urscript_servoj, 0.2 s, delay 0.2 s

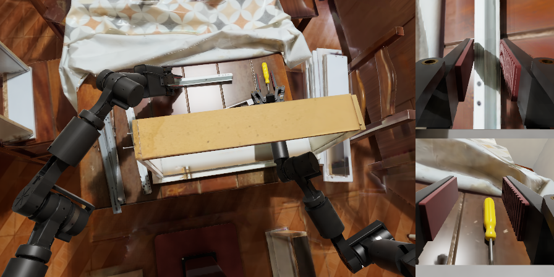R joints -89 96 91 -110 -39 43 32, 672 -280 82, 96 -11 -26, -3 -96 26, 44. L joints 16 90 -57 -30 -59 53 61, 714 16 27, 31 -52 -79, -93 0 -37, 25. Camera 259 60 994, 23 -12 -97, -15 -99 8
servoj([-1.5528, 1.6809, 1.5832, -1.9212, -0.6727, 0.7509, 0.5657]) # right
rq_move(125) # right
servoj([0.2809, 1.5688, -0.9997, -0.5222, -1.0242, 0.9325, 1.0571]) # left
rq_move(180) # left

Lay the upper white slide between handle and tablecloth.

rq_move(119) # right
servoj([0.2657, 1.5833, -0.9948, -0.4921, -1.0234, 0.9262, 1.0669]) # left
rq_move(135) # left
